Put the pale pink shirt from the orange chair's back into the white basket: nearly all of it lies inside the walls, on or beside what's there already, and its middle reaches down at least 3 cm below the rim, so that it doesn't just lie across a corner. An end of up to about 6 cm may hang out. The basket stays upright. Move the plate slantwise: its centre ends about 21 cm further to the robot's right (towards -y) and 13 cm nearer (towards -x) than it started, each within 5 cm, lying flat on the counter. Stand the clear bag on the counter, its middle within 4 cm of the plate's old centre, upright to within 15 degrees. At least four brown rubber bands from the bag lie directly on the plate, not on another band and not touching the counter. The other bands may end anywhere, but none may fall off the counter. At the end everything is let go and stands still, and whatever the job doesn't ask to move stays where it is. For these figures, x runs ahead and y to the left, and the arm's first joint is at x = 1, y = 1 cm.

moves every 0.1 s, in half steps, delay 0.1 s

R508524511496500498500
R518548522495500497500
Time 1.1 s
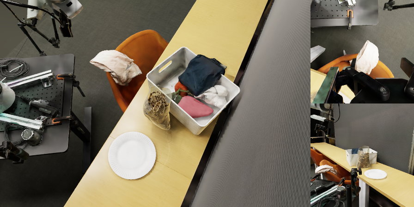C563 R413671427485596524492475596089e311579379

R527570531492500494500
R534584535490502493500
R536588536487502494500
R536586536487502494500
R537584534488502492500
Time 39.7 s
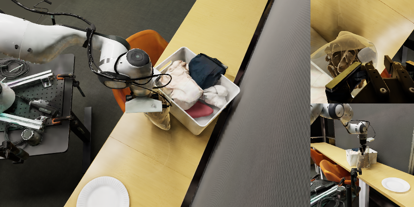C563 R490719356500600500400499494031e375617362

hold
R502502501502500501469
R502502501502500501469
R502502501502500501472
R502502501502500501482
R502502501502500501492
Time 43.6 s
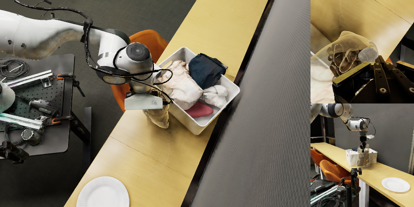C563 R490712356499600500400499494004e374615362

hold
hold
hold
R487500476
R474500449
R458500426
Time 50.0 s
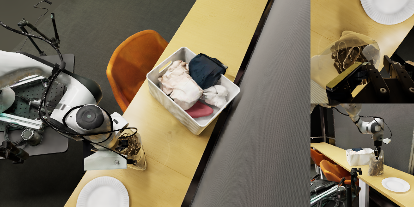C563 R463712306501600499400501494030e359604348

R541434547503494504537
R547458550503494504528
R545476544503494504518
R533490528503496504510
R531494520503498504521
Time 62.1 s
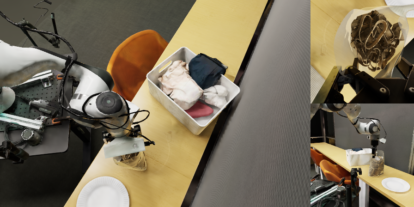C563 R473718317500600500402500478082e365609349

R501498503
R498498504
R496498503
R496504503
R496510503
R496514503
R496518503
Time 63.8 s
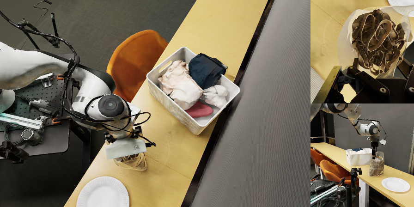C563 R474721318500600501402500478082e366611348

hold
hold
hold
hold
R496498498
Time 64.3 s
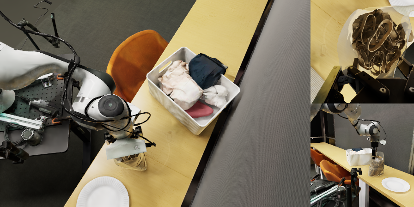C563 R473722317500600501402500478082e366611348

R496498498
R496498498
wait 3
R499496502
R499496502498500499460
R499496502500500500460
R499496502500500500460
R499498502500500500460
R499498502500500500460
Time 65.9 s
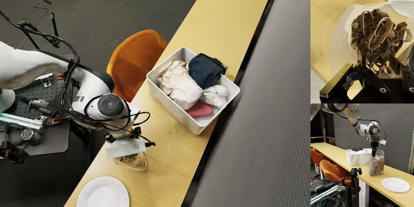C563 R473721318500600500402500478053e366610349

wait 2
R500490500
R500482500
R500456500
R497436501
R495412502
R494398504
R494390504
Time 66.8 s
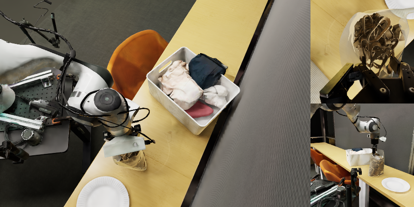C563 R474710317502600499402501479053e363607350

R496388504
R497422505
R499458506
R499488506504498504490
R502504505504498504490
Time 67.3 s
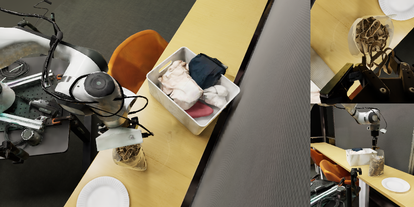C563 R473696317502600498402501480053e360602352

R502506505504498504490
R503506504504498504490
R505504503
R509504500
R508502497
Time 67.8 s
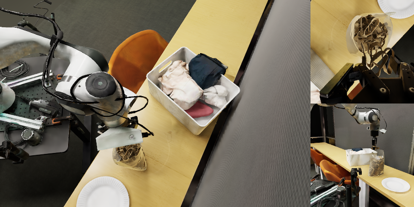C563 R472696318500600500402500479053e360603352

R506502496
hold
hold
hold
hold
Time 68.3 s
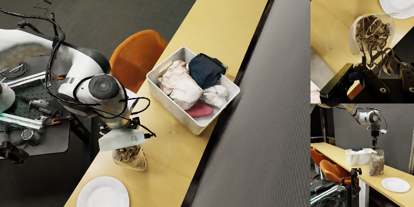C563 R474697317500600501402500479053e361604351

hold
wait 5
R486498475
R476498448
R466498425
R460498413
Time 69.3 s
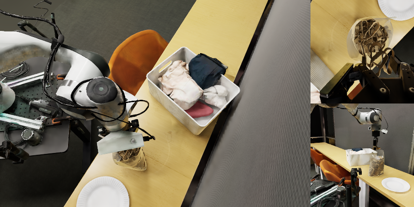C563 R472697312500600501402500479053e360604350

R460502413
R463506417
R467516426
R472524430
R476540435
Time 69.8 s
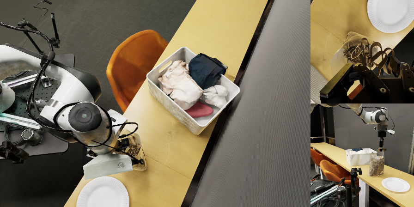C563 R464697296499600501402500479053e358605345

R480552437
R484566438
R490574439
R492580440
R493582441496498496490
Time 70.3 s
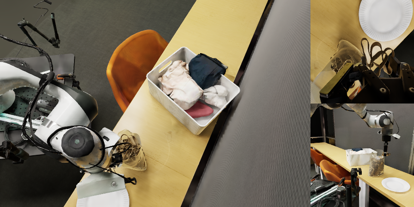C563 R459708286498600502402498479053e359608340

R493582443496498496490
R493582443496500496490
R492580440496500496490
R492580440496500496490
R493580438496500496490
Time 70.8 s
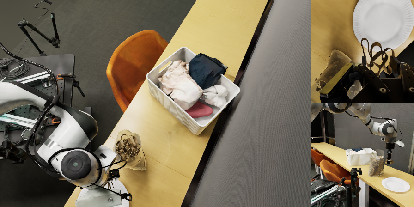C563 R454722277498600502402498479053e360614335

R495580437496498496490
R496580436496498496490
R497580434496498496490
R499580435494500495490
R501580436494500495490
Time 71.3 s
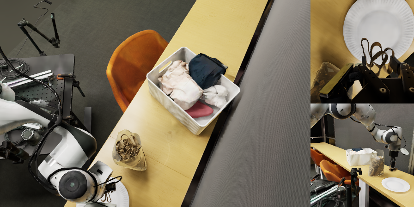C563 R450736267498600503402499479053e362622329

R502580441493498496490
R503582444495498497490
R505582449493498496490
R507578454493498496490
R508570461493498496490
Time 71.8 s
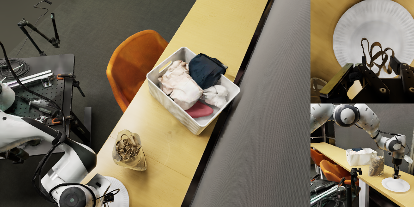C563 R447750260498600503402499479053e363631324

R511552470493498496490
R513542473493498496490
R512536475493498496490
R512534477492498498490
R511532478492498498490
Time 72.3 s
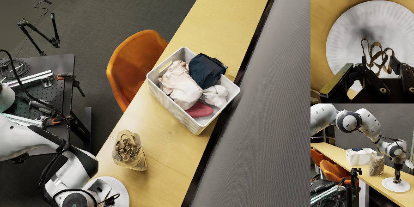C563 R447757258499600504402500479053e364638322

R511530478492498498490
R510530480492498498490
R508528479492498498490
R508528479492498498490
R510522480492498498490
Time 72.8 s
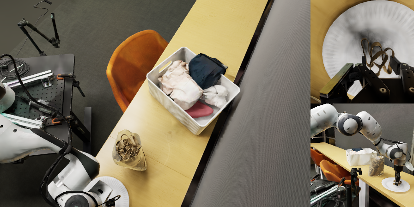C563 R447761257499600504402500480053e365641322

R509516482492498498490
R511512483492496498490
R508508484492496498490
R508508484492498498490
R507508486492498498490
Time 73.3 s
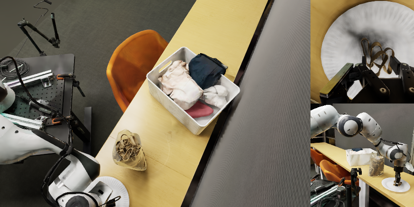C563 R447762256499600503402500479053e365642321

R506508487494498499490
R504508491
R504504496
hold
hold
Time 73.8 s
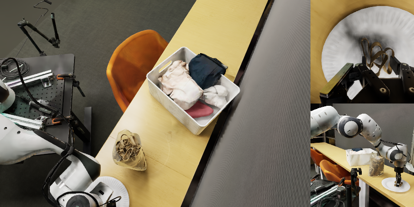C563 R448763255500600501402500478053e365643322

hold
hold
hold
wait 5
R496500503500500500514
R496500503500500500514
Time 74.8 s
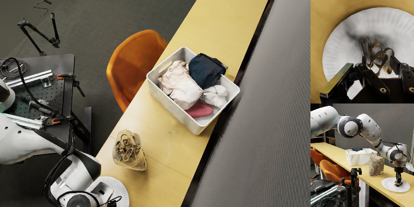C563 R449763255500600500402500478053e366644322

R496500503500500500514
R496500503500500500508
hold
hold
hold
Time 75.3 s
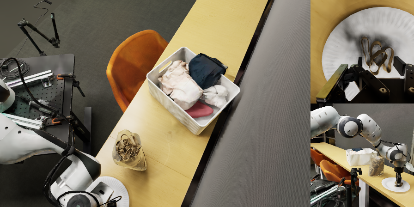C563 R448763255499600500402500478066e366644322

hold
hold
R500496500
R500496500
R505480503
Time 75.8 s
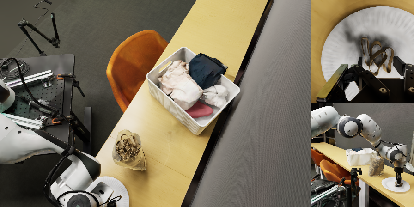C563 R448764255500600500402500478066e366643322

R509464504
R509466504
R505476507
R499488511
R496498512
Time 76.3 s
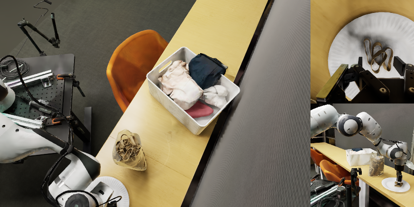C563 R450759254501600499403501478066e365641322

R496500512
R498500513
R499498511
R498498508
R498496504
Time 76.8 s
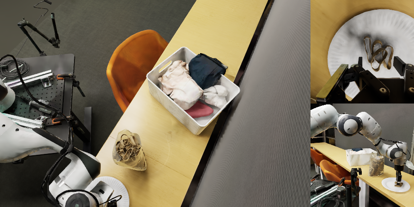C563 R449760255500600500402500478066e365641322

hold
hold
hold
hold
hold
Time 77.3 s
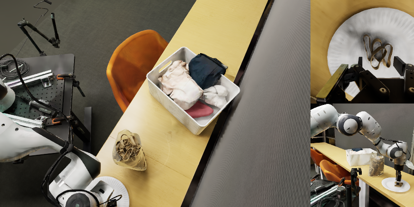C563 R449759255500600500402500478066e365641322

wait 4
R501502498500500500460
R501502498500500500460
R501502498500500500460
R501502498500500500460
R501502498500500500460
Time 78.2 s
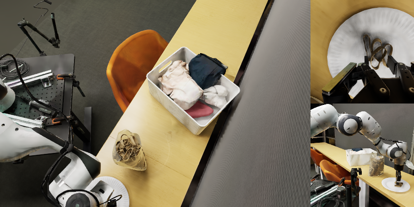C563 R449759255500600500402500478034e365641322

R501502498500500500466
R501502498500500500475
R501502498500500500475
R501502498500500500475
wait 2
R503502499
R503504499
R497494521
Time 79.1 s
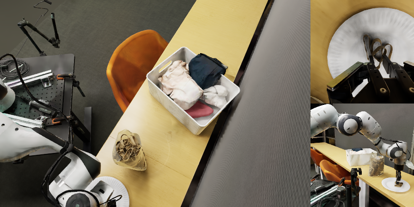C563 R449759255499600500402500478025e365640323

R492484543
R488482561
R482482572
R482484569
R478484558
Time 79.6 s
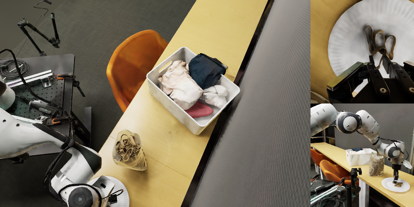C563 R449759263498600501402499478025e366637324

R479492543
R480498532
R483504525
R486506520
R488506519
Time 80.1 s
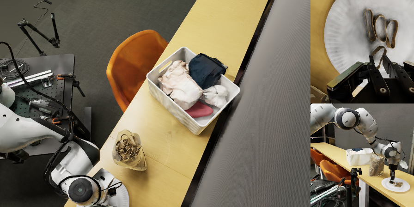C563 R447761268498600502402498478025e366633326

R491506518
R495504515
R496498513
R497496510
R497496510
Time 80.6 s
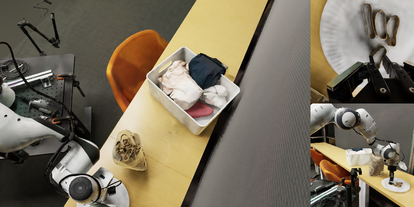C563 R447762269498600502402498478025e366633326

R497496510
R497496510
R495496511
R491496509
R492496507
R494496504
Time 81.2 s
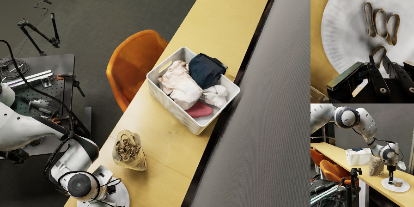C563 R447762270500600500402500478024e365632327

R497496501
hold
hold
R502502496
R502502496
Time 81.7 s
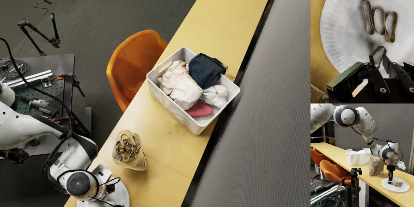C563 R446761270500600500402500478024e365630327

R500502496
R502502496
R502502496
R501502498
hold
R501502498500500500516
R501502498500500500516
R503502499500500500516
R503502499500500500509
hold
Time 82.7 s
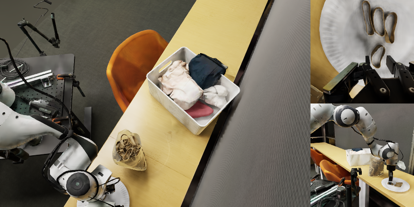C563 R446761270499600500402500478040e365630327

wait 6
R501464498500500500505
R502424496500500500505
R501388489500500500526
R497362487504500502522
R491350487504500502540
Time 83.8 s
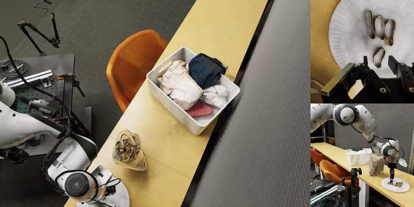C563 R449751267501600498402500478057e364627328

R491350487505500503531
R487394498505500503522
R488438507505498503513
R488476516506496501500
R488494519508496502500
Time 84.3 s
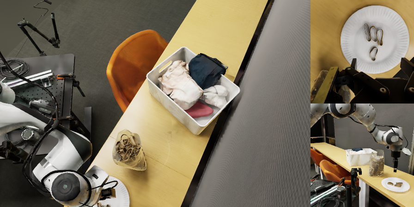C563 R449733263501600497402500480088e360619329

R487498518508496502500
R488498516508496502500
R491496513506498501500
R495494511
R496494509
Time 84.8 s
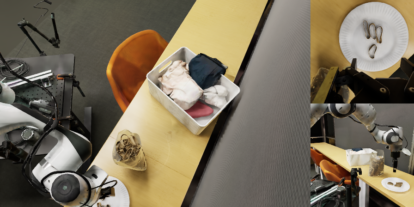C563 R448733264499600500402499479088e360619329

R496494507
R496494504
R496494503
R497496501
hold
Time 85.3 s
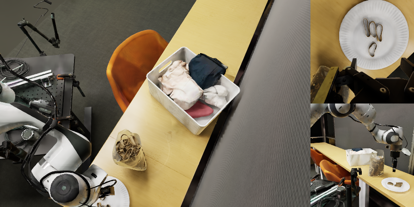C563 R448733265500600501402500478088e359618330

hold
hold
hold
hold
hold
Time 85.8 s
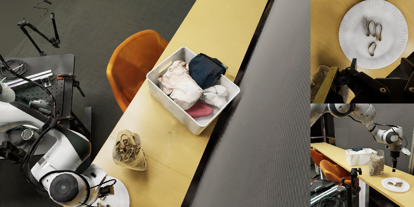C563 R447732265499600501402500478088e359618330

hold
hold
hold
hold
hold
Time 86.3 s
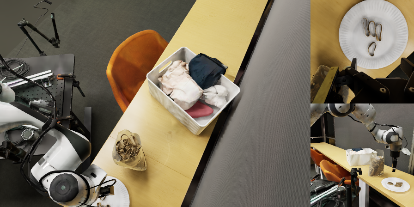C563 R447732265499600501402500478088e359618330

hold
hold
hold
hold
hold
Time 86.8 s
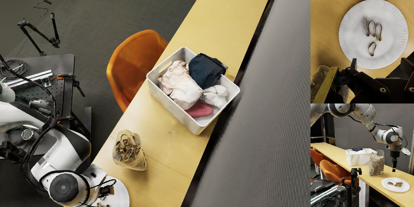C563 R447732265499600501402500478088e359618330

done
